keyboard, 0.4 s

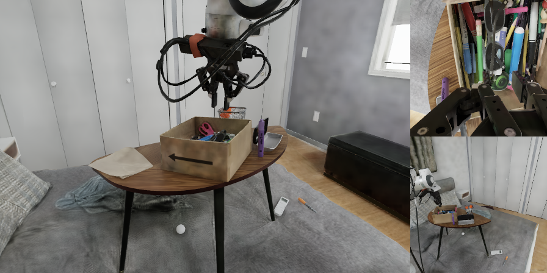R 37 122 647, -4 97 23, -88 -14 45, 32. Camera 304, -1 31 95, 100 3 0

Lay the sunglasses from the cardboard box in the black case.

> a2 r1 s2
